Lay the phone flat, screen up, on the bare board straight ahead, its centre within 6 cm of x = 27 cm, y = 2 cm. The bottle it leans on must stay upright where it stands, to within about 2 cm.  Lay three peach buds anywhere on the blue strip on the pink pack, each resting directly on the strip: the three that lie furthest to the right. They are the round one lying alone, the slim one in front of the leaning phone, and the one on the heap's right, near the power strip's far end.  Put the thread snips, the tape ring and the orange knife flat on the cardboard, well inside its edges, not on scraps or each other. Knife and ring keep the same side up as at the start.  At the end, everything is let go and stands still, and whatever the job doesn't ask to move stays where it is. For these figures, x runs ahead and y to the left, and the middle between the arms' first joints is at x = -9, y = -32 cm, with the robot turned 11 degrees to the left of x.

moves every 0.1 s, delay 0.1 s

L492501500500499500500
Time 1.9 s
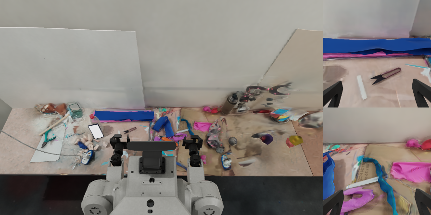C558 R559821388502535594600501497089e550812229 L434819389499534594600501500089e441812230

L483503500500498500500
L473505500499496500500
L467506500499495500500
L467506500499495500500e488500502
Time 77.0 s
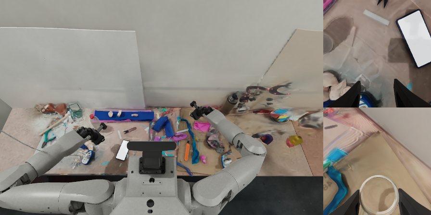C558 R569844447460581543573500568047e628755332 L400819381522594525574500433042e336726282

R500514502
R498510500
R497508501
R497509501
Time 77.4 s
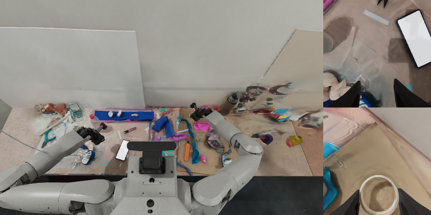C558 R570850448460581543573500568047e626758333 L400819381522594525574500433042e336726282

R497508500
R497508499
R497508500
R498508500
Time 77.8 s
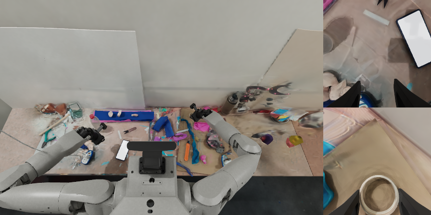C558 R570854448460581543573500568047e624759334 L400819381522594525574500433042e336726282

R497506500
R497503499
R497501500
R497501499
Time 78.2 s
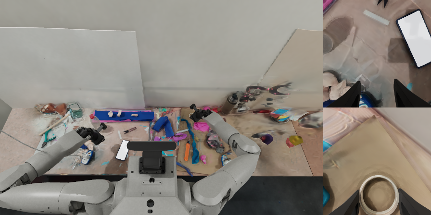C558 R570855448460581543573500568047e624760334 L400819381522594525574500433042e336726282

R497501499
R497501499
R497501499
R497500499
R498500499
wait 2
R500501500500501500518
R499500499500501500518
R500500499500500501513
hold
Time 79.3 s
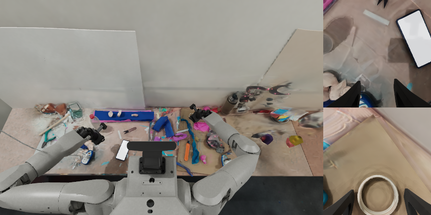C558 R569856448460581544573500568063e624761334 L400819381522594525574500433042e336726282

R502490501
R502481502
R500470501
R502461504
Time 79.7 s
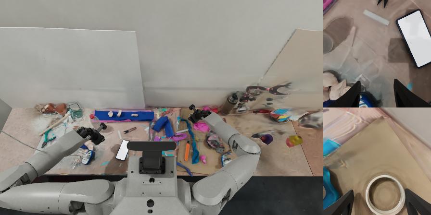C558 R567854446459581542572501569064e625759334 L400819381522594525574500433042e336726282

R499457505502499500500
R495458504502498500500
R488462500501496499500e507492496
R483465498500495499500e505494498
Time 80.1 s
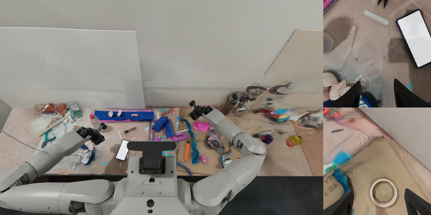C558 R566840447459581542571500570064e629754332 L400819381522594525574500433042e336726282

R477471496500493500494
R474480492499492499494
R471482493500491499489
R469483495501491499489
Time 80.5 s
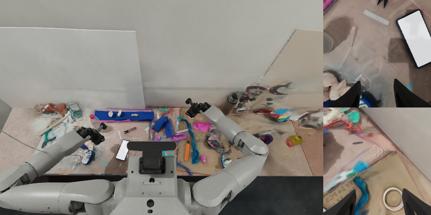C558 R557830444456582537564500577056e629752333 L400819381522594525574500433042e336726282

R464485496501490499489
R462488495501489499493
R462493494500489499500
R463494494500489499500
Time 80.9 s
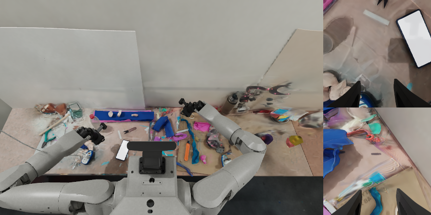C558 R544826442452582531553499585042e626751337 L400819381522594525574500433042e336726282

R464495495501490499500e486505513
R463494495501490499500e485506513
R462497493500490500500
R462501491499489499500
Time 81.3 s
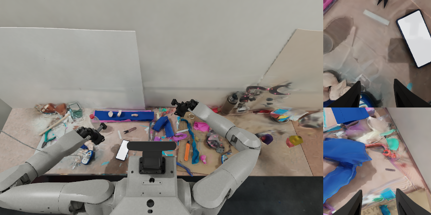C558 R530825439450583525541498591042e621752342 L400819381522594525574500433042e336726282

R462501492500489499500
R462499495501489499500
R463497498501490500500
R464498498501490499500
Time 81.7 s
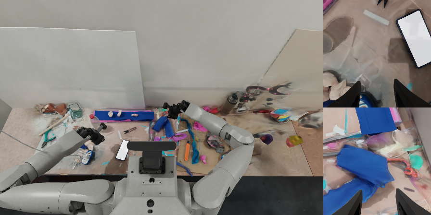C558 R516827434448584515526499596042e614753348 L400819381522594525574500433042e336726282

R464501495501490499500
R463502494501489499500e477510513
R463502494500489499500e475512512
R463504494500490500500
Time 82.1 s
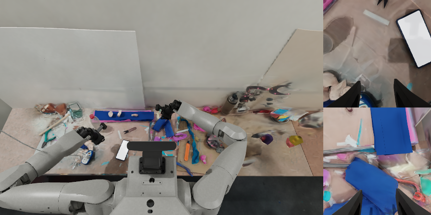C558 R503828432449585508512498599042e606754354 L400819381522594525574500433042e336726282

R464508491500490499500
R464507492500490499500
R463505494500490499500
R463502496501489500500e469509511
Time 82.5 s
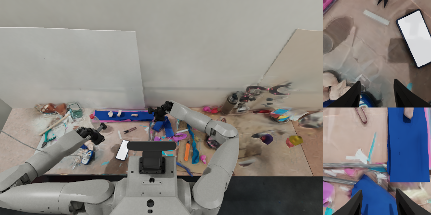C558 R489832428449586500499499600042e596758359 L400819381522594525574500433042e336726282

R463502497501489500500e468511509
R463504495500490500500
R464511491499490499500
R463510490500490499500
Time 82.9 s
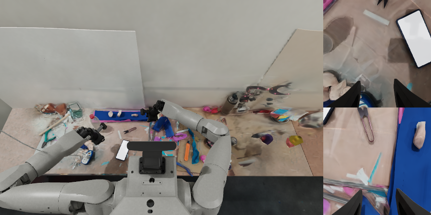C558 R476834426450587493484499599042e584760363 L400819381522594525574500433042e336726282

R463507494500490499500
R464506494500490499500e463511505
R477502499501494500500e476511501
R478502497500495501500
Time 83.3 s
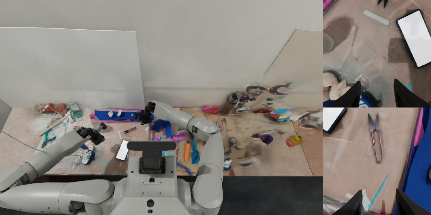C558 R463837423454588487471499596042e572762366 L400819381522594525574500433042e336726282

R483508494499494499500
R482508497500495499500
R484501498501496500500
R486499498500496500500e486507498
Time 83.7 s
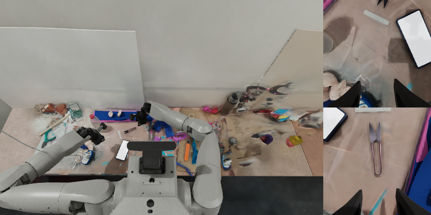C558 R457840421455588484465500594042e564764366 L400819381522594525574500433042e336726282

R490500500500497500500e487507498
R490503500500498500500
R492505497
R493503499500498500500
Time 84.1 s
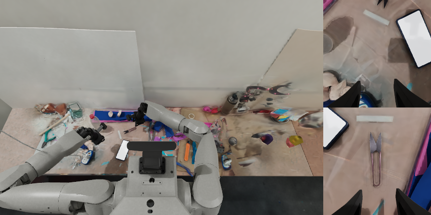C558 R452840420456588482461500592042e559766366 L400819381522594525574500433042e336726282

R492500499500497500500
R492500500
R494501500500498500500e492504498
R497499501e495505498
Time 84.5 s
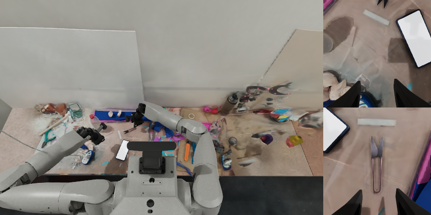C558 R450841419457588480459500591042e556766366 L400819381522594525574500433042e336726282

hold
hold
R501500502
R501500502
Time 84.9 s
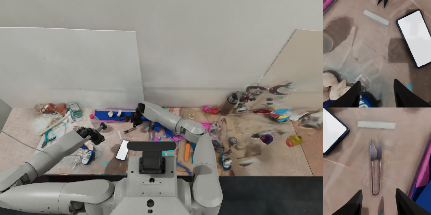C558 R449841419457588480458500591042e555767365 L400819381522594525574500433042e336726282

hold
hold
hold
R497508497
R494516494500501500500
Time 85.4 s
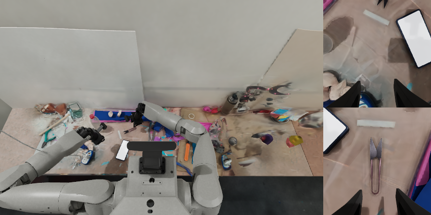C558 R449841420457588480458500591042e555768365 L400819381522594525574500433042e336726282

R491523491500502500500
R490525489
R491522490499501500500
R494513495
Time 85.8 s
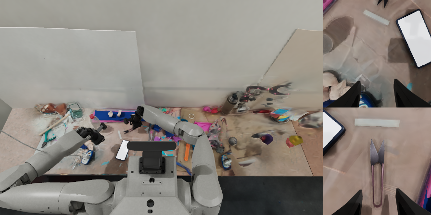C558 R446849417457588481460500591042e552771363 L400819381522594525574500433042e336726282

R495510497
R495509499
R494509499
R494508498e493508494
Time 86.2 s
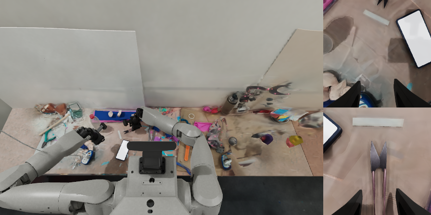C558 R445853416456588481460500592042e550773362 L400819381522594525574500433042e336726282

R495509496e494509494
R496509496
R496509497
R496506498
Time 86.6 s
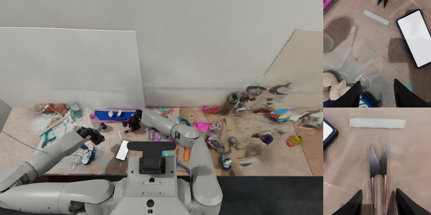C558 R443856416456588481460500592042e547775361 L400819381522594525574500433042e336726282

R497503498
R499501499
R500501500501501500466
R500501500501501500466
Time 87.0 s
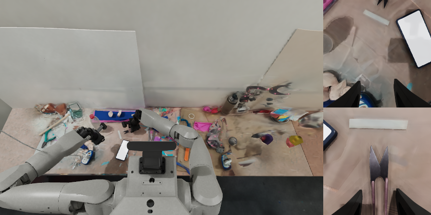C558 R442857415456588481460500592035e546776360 L400819381522594525574500433042e336726282

R500501499500500500480
hold
hold
hold
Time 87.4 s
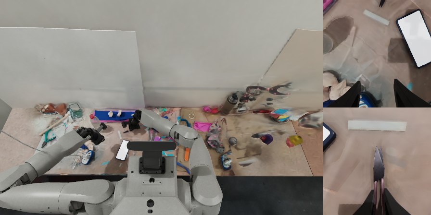C558 R442857415456588481460500592013e546776360 L400819381522594525574500433042e336726282

R500501500500500500505
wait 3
R501491500
R501482500
R504470500500502500500
R507462502501504500500
R515461501501507501500
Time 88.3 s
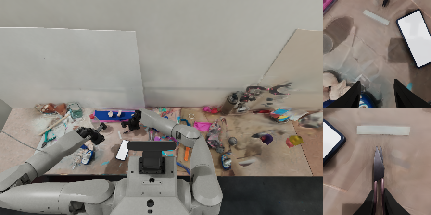C558 R442852413457588481461501592013e551775361 L400819381522594525574500433042e336726282

R523466499501509501500
R532479494500512500500
R537489490500514500500
R538498486499514500500
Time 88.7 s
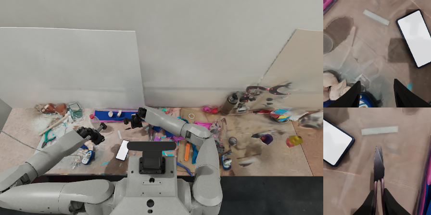C558 R450839412454588489475499597013e565773360 L400819381522594525574500433042e336726282

R538501483499514500500
R537500485499515500500e541518472
R537498486499515501500e539518470
R536499486499514500500
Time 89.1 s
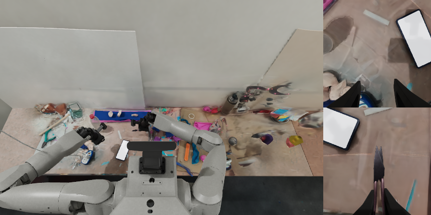C558 R464838407453588498495499600013e582779352 L400819381522594525574500433042e336726282

R536501484499514500500
R533500485499513500500
R531499486500513501500
R533500486499513500500
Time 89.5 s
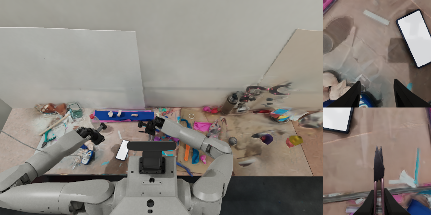C558 R477838402453588507514499599013e594784341 L400819381522594525574500433042e336726282

R535500485499514500500e537490482
R537502484499515500500
R541498489500515499500e543472491
R544490500502516499500
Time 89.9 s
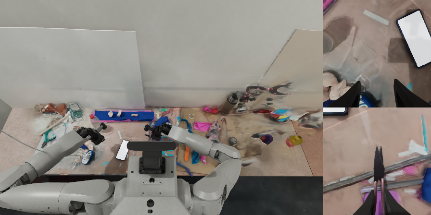C558 R489841394455588514533502594013e606783332 L400819381522594525574500433042e336726282

R541491500502515500500
R538495494500514500500
R537503485498514500500e526494473
R537504486498514500500
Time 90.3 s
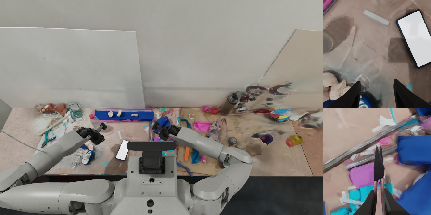C558 R504837395460588526553499585013e618778324 L400819381522594525574500433042e336726282

R538500492500515500500
R538499495501515501500
R537502491500515501500e524483480
R538504490499515500500e525478484
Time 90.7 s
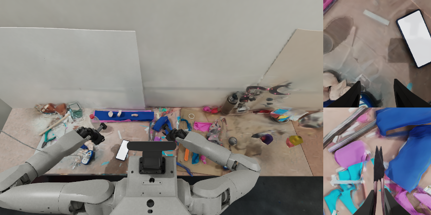C558 R519838392466588534570500572013e626777313 L400819381522594525574500433042e336726282

R540499496500514499500
R540492507503515500500
R539497501501515500500
R538504494499515500500e517482483
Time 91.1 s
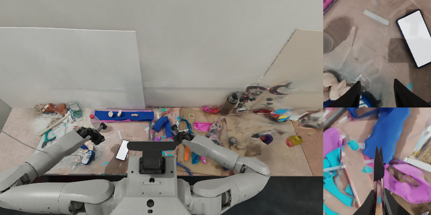C558 R534838391474588540583499556013e634770307 L400819381522594525574500433042e336726282

R537505494499515500500e516481485
R539500500500515500500
R540495506502515500500
R539498503501515500500
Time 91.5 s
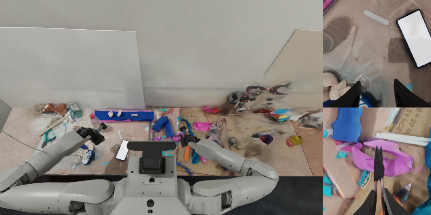C558 R548840389482588543593500538013e640764300 L400819381522594525574500433042e336726282

R539502499500514500500
R538503498499514500500
R539501500500515500500
R540499502501515500500
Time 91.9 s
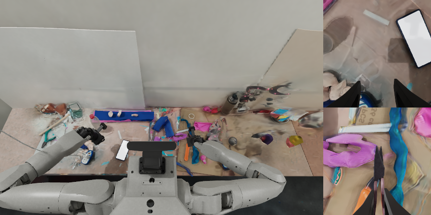C558 R562841388490588546598501519013e644758295 L400819381522594525574500433042e336726282

R540500502501515499500
R540506500500515499500
R537510501500514500500
R523507501500508500500
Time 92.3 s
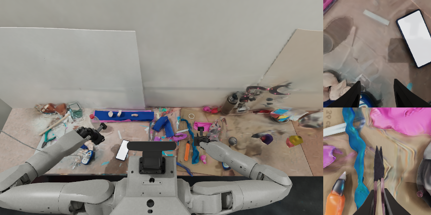C558 R577843389500588547600501498013e647754291 L400819381522594525574500433042e336726282

R515511501500505500500
R510515502501505500500
R509517502500505500500e496511497
R505512501
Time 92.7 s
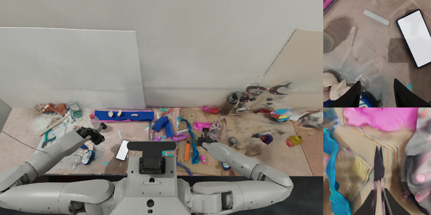C558 R584847389505588547599500490013e647754290 L400819381522594525574500433042e336726282

R501511500
R500510501
R500509503
R499508502
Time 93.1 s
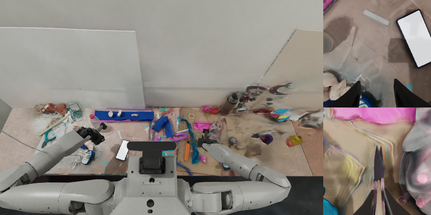C558 R585852388506588546599500488013e646757289 L400819381522594525574500433042e336726282

R499507502
R499506502
R499506503501501500500
R499505503
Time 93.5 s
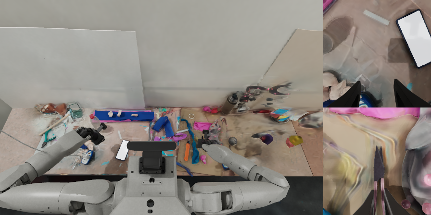C558 R586855388506589546599500488013e645758289 L400819381522594525574500433042e336726282

R499502502
R499501502
hold
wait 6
R500501500500500501526
